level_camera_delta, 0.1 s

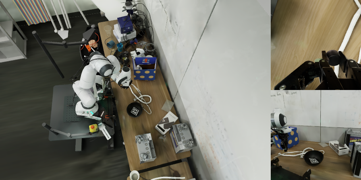R -90 1873 994, -1 100 -3, 77 3 64, 23. Camera 1980, 0 89 46, 100 0 0

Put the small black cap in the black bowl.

R514490467502514497477
